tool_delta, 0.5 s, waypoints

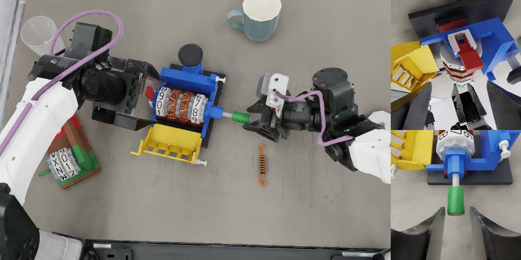R 55 806 288, -91 35 24, 26 0 97, 36. L -141 758 313, 34 92 21, 25 -30 92, 78. Camera 891, -7 95 31, 100 7 0

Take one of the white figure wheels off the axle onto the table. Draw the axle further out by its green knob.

R500500500500500500501 L514506545500501500499
